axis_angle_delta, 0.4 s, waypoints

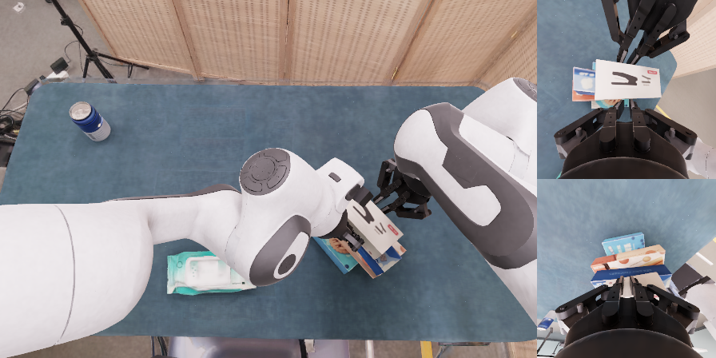R 487 -221 197, -21 29 -93, -82 -57 0, 14. L 418 -150 193, 0 -50 -87, -65 -66 38, 14. Camera 262 -13 864, 35 5 -94, 13 -99 0

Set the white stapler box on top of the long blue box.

right position: 2.0 -0.8 1.2; rotation: 0.58 0.51 0.64 2.5; gripper: 1.4
left position: -0.8 1.0 1.8; rotation: -0.76 -0.28 0.58 2.6; gripper: 1.4
